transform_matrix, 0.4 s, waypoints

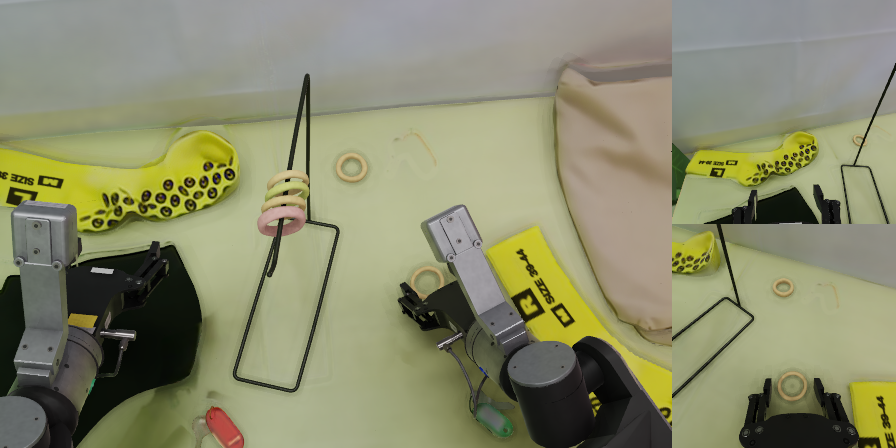R 449 -109 32, 62 25 -74, 37 -93 -1, 52. L 464 218 164, 80 -12 -59, -16 -99 -1, 70. Camera 172 21 983, 35 -3 -94, -8 -100 0
right matrix: 0.690 0.371 0.621 0.449 0.271 -0.929 0.253 -0.109 0.671 -0.006 -0.742 0.032; gripper: 0.052
left matrix: 0.576 -0.159 0.802 0.464 -0.105 -0.987 -0.120 0.218 0.810 -0.015 -0.586 0.164; gripper: 0.070

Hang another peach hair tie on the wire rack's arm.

right matrix: 0.714 0.371 0.594 0.451 0.282 -0.929 0.240 -0.109 0.641 -0.004 -0.767 0.012; gripper: 0.049
